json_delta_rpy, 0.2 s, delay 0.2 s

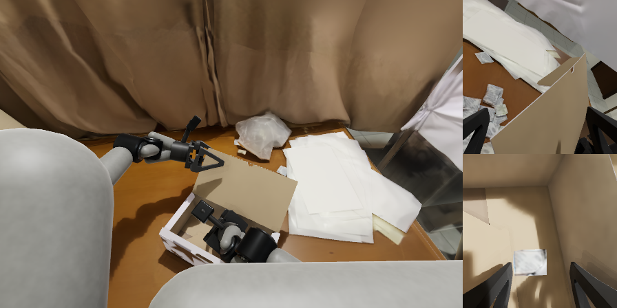R 368 104 47, 54 38 -75, 76 -61 24, 52. L 516 96 179, -4 -96 -26, -82 -12 56, 90. Base. Camera 62 58 667, 70 0 -72, -1 -100 -1

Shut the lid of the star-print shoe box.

{"right": {"position": {"x": -4.8, "y": -3.0, "z": 19.0}, "rotation": {"roll": 0.8, "pitch": 0.9, "yaw": 0.5}}, "left": {"position": {"x": -0.1, "y": 0.0, "z": -0.3}}}
